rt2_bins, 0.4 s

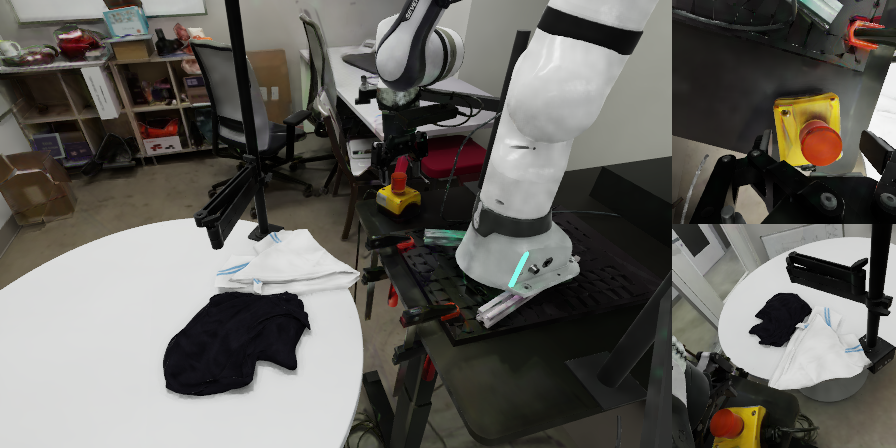R 96 -253 228, -6 21 -98, 96 27 0, 83. Camera 421 446 659, -19 -78 -59, -97 23 0

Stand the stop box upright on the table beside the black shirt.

0 129 128 128 128 128 128 124
